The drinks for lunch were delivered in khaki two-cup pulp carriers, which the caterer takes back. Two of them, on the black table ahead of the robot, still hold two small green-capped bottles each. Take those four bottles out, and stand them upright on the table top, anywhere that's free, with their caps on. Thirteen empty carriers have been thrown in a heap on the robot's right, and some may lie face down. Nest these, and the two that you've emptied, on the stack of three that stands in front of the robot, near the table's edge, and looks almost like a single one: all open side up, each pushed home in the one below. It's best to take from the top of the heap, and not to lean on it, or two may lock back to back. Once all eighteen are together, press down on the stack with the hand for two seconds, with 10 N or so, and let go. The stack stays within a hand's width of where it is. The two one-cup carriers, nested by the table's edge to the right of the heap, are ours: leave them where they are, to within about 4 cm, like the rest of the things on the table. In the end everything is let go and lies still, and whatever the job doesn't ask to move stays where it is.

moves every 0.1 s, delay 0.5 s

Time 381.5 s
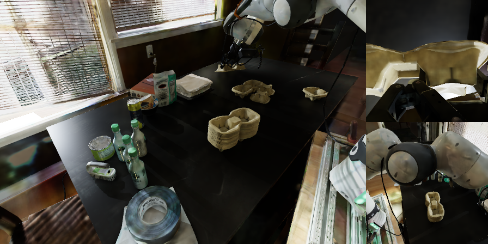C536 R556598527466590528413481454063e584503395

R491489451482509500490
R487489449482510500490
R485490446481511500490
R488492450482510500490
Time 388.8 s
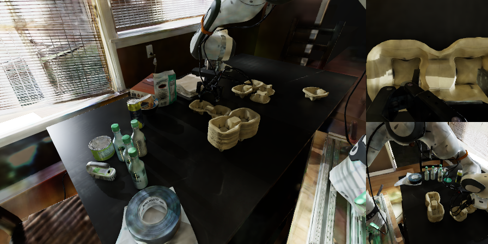C536 R525623452488597479418502557077e560489373

R495507513504500503500
R494504514504500503500
R494503513503500503460
R494503512503499503460
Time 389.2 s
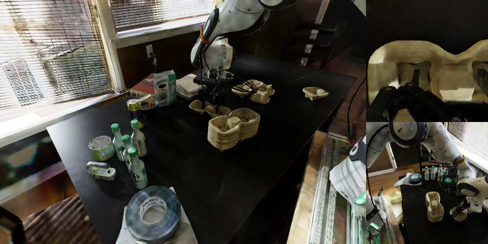C536 R528632449491597479417505556077e558492374

R496504511503499503460
R498504509502500502460
R499504506501500501460
R500505504501500500460
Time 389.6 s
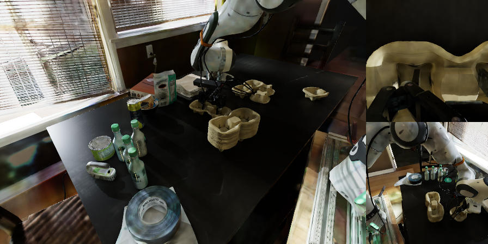C536 R527633449491597480417504556073e558493374

R500497502501499499460
R501489501
R501478500
R502467499
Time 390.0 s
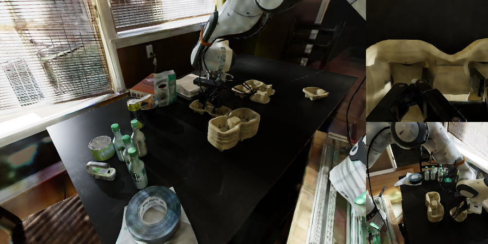C536 R526632451488597481417500556057e558493374

R503457496
R503449492
R504446487497500499490e515461484
R507446483496500498490e516459483
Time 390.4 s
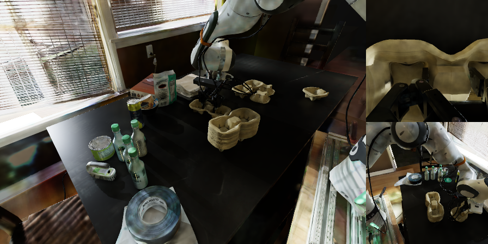C536 R526632453487598482417499556056e558493374

R509458480495501498490
R511470479495501497490
R512480478495502497490
R512486479496502496490
